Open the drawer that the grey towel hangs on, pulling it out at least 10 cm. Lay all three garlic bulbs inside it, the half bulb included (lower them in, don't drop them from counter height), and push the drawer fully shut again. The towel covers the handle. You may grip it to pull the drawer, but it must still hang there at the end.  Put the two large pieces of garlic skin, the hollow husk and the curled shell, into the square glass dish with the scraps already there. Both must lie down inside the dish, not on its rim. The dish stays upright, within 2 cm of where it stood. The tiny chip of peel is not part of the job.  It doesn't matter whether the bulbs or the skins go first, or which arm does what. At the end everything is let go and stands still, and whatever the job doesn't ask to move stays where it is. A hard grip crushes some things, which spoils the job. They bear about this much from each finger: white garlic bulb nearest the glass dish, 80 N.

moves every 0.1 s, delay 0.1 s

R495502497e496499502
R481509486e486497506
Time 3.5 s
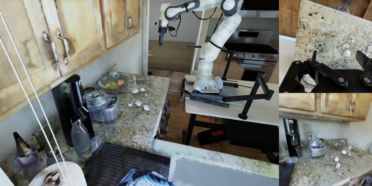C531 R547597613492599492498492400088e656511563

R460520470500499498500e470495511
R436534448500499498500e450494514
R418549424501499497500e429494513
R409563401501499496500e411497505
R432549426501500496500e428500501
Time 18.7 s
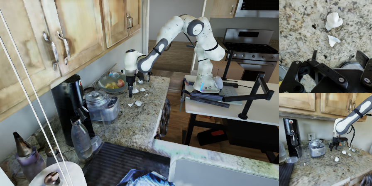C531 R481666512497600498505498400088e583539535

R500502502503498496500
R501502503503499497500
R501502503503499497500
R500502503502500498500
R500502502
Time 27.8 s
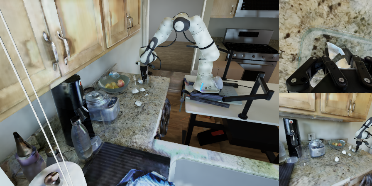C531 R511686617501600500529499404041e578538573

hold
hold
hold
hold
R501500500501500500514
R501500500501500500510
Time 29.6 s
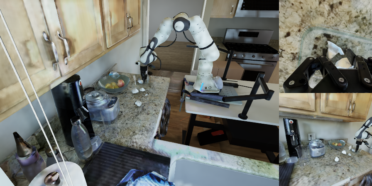C531 R510685617500600501529501404052e580536572

R503438496
R520437483496503498500
R535442472494507496500
R557461458492511495510
R571478448491514494510
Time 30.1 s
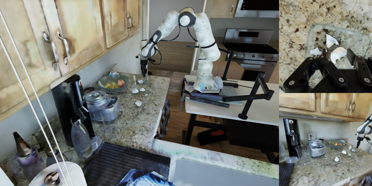C531 R513668614499600499524499403054e590527569

R580489441491515493513
R583493439490516493505
R581493439491516495510
R578492440491517496506
R575491441491518497511
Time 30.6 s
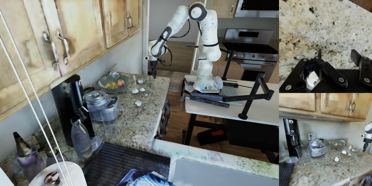C531 R541668594508599488505488401073e606517567

R573491441491518498507
R570495442491519499511
R568500443491519499506
R556515452493516503506
R543528462496512506500
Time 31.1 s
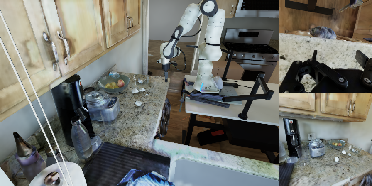C531 R568670574508597476482477404087e620512566

R526535477499507507500
R515538490502503507500e446515476
R505530500503500504500
R499521503503498502500
R492512503502498501500
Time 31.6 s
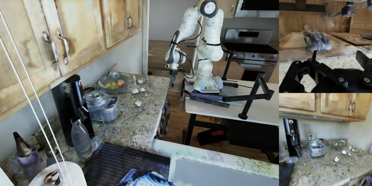C531 R577680567499597474475475406088e615513562

R488505502
R487501500
R488500499
R489500498
R491500499
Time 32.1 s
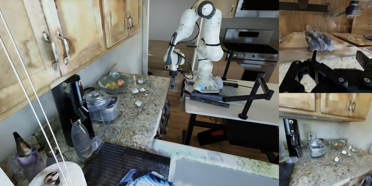C531 R576682568499597475476476406088e610515560

R495501499
R498501500
hold
hold
hold
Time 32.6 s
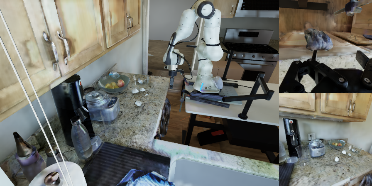C531 R575682568499597476477476406088e609515559

hold
hold
R502510500501500501500
R504521499502500502500
R506534499503500503500
R507544501505500503500
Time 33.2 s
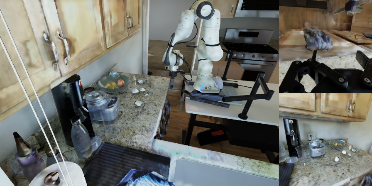C531 R575684567495597476477475406088e606517558

R505549504506500502500
R502550504506499501500
R497549503505499501500
R494547502505498502500
R492545502506498502500
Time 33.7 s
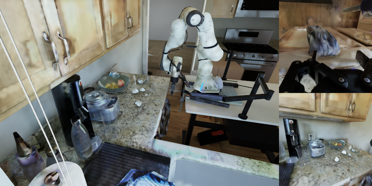C531 R577700567491598483476481405088e587530551

R492543503506498503500
R491542505507498503500
R490541506507499503500
R489536507506499504500
R489531507506498506500
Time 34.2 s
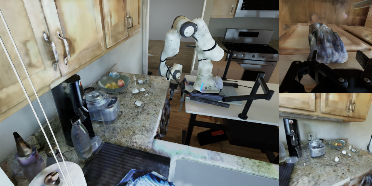C531 R575714567488599490477487404088e576544542

R489526508505498507500
R489523508505498508500
R489520508505498508500e498530465
R489519507505498509500e500529463
R491513505504498506500
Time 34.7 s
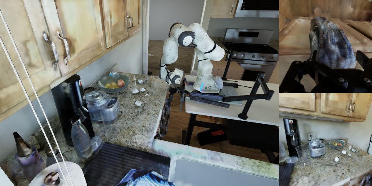C531 R572723569479598495478491403088e572555534

R493507504503498504500
R493502503501499503500
R492498504
R493496504500500503460
R494496503500500502460
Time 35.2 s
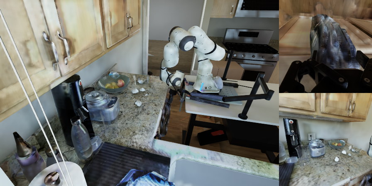C531 R571726569477597497479492402085e572559529

R496496501500499502460
R499497499500499501460
R501498498500499500460
R501499497499500500460
R501499498499500500460
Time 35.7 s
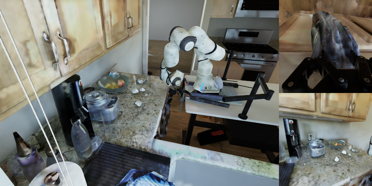C531 R570725570476597498481493402057e572559528

R501499498499501500460
R501499499499501500460
hold
hold
hold
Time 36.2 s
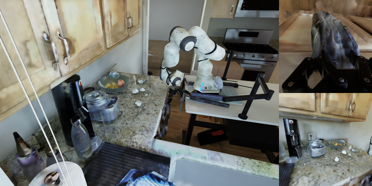C531 R570725570475597497480492402057e573559528

hold
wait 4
R506499498499499497490
R510499497498499494490
R516499495497499490490
R522499494497498487490e498495510
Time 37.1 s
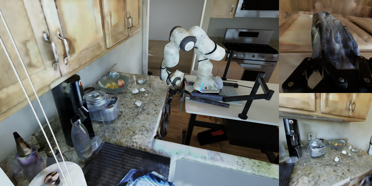C531 R571725569477597495480490402057e572559529

R527499493497498483490e496494516
R531500492496498480490
R533500492496497478490
R532501492496497478490
R529502493497498480490
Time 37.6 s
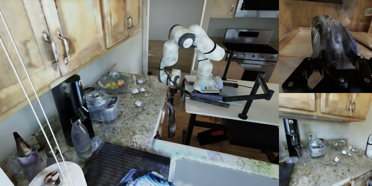C531 R580724567499599488480488403057e571556534

R528503493497498482490
R527504493498498485490
R528504493499498488490e494506508
R529504492499498489490e496507502
R532504491499498489490
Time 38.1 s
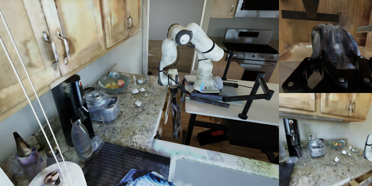C531 R588723565515598484479487403057e569555541

R526505493500498491490
R519505495500498494490
R512506497501498496490
R508506498501498497490
R505506499501498498490
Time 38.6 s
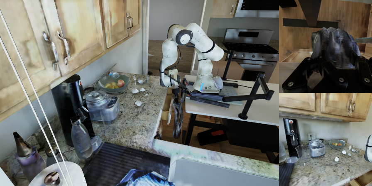C531 R593723563520596483479487403057e569555541

R505506499501498498490
R505506499
R504506499
R502506499
R501506500
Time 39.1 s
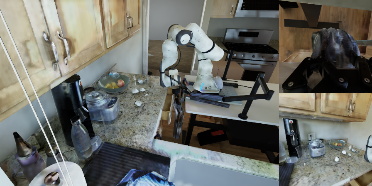C531 R595723563522596484480488403057e569555541

R500506500
R500506500
R500506500
R500506500
R500506500
R500506500
R500506500
R499506500
R500503500500500499527
R500500500500500500527
R499488500500501503527
R496475503500502506519
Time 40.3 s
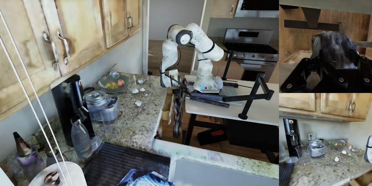C531 R596723562523596484481488403073e570554541

R489460506501504510500
R481447508500505513494
R475439511499504516472
R472435513499504517475
R463443515500505522460
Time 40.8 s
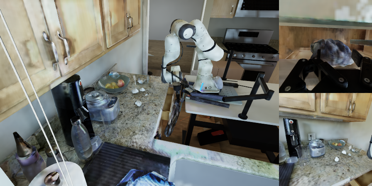C531 R594711564515597483478486403063e576543544

R457452516502506526469
R451466517504506529460
R449477516505505530466
R453490512505504527465
R458499510505502523475
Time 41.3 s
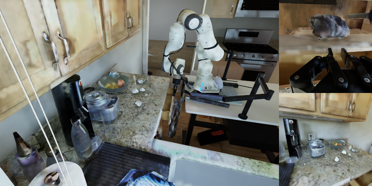C531 R580701569485598487475483405016e585532548

R467508509505501518484
R474515509504501514493
R479521511504501511500
R480524512505500510500
R486519512504499504500e483524482
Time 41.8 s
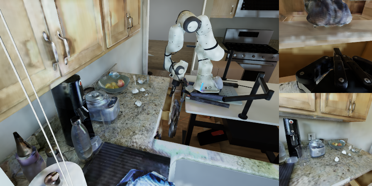C531 R574705569471595488476481405000e582535545

R493513510503498499500
R498506507501498495500
R501502504499498493500
R504500503499498491500
R508499502499498489500
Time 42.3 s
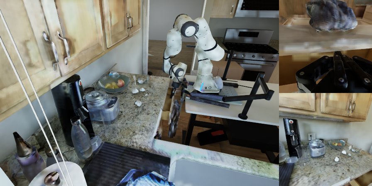C531 R576709569478597487478482404000e579540543

R514499500498498487500
R518499499498498486500
R520498499498499486500
R519497499498499486500
R512497501499500491500
